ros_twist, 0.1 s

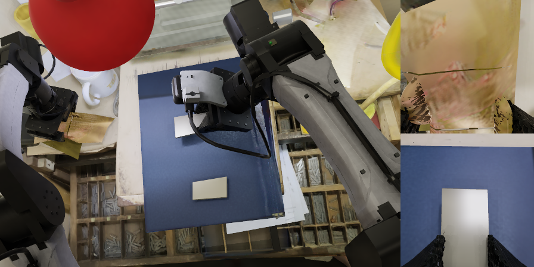R 402 104 153, -12 68 -73, 99 16 -1, 35. L 440 442 42, -4 16 -99, 99 -16 -7, 67. Camera 168 10 710, 35 16 -92, 5 -99 -15

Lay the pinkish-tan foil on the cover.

right_twist: {linear: {x: 0.000, y: 0.000, z: 0.000}, angular: {x: 0.00, y: 0.00, z: 0.00}}
right_gripper: {position: 0.031}
left_twist: {linear: {x: -0.007, y: -0.005, z: 0.031}, angular: {x: -0.02, y: -0.13, z: 0.00}}
left_gripper: {position: 0.064}
